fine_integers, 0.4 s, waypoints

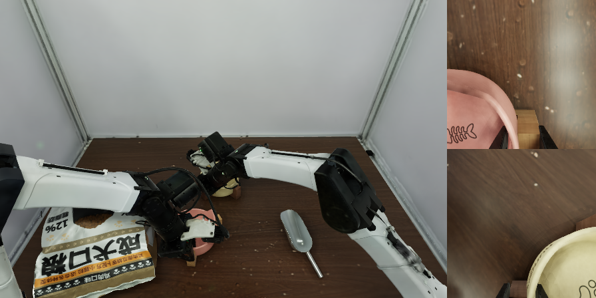R 426 70 49, 42 43 -80, 72 -69 0, 24. L 201 92 45, -3 -35 -94, -100 7 0, 27. Camera -161 9 669, 78 0 -63, -1 -100 0
42601,6970,4889,-25434,-10846,-8479,2390,20102,9189,4530,19499,-20896,3504,2697

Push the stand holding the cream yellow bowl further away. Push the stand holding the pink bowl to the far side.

42415,7006,6380,-25429,-10839,-8371,0,20094,9185,4528,19497,-20901,3504,0
